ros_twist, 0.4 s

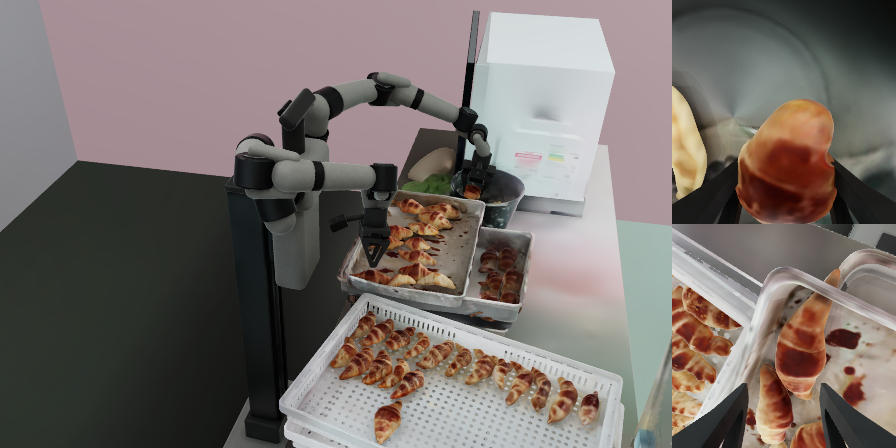R 296 -211 321, 3 -29 -96, -32 90 -28, 45. L 486 388 189, -11 -16 -98, -99 1 11, 48. Base. Camera 566 -1492 1318, -22 79 -56, 96 27 0

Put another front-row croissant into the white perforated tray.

right_twist: {linear: {x: 0.004, y: 0.000, z: -0.019}, angular: {x: -0.01, y: -0.04, z: -0.05}}
right_gripper: {position: 0.044}
left_twist: {linear: {x: -0.003, y: -0.005, z: -0.022}, angular: {x: 0.00, y: 0.02, z: 0.02}}
left_gripper: {position: 0.047}
cmd_vel: {linear: {x: 0.000, y: 0.000}, angular: {z: 0.000}}
